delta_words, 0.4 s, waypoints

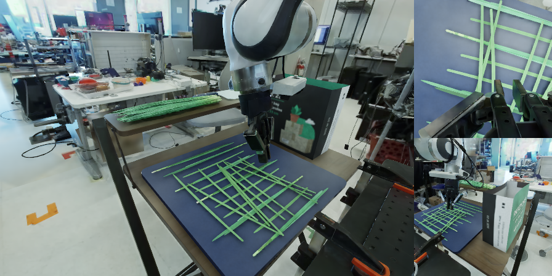R 156 272 436, 27 94 -22, -54 -4 -84, 19. Camera 361, 2 46 89, 100 -4 0

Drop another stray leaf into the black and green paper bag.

R left 3 down 42 away 8 tipaway 1 tipright 3 close 1
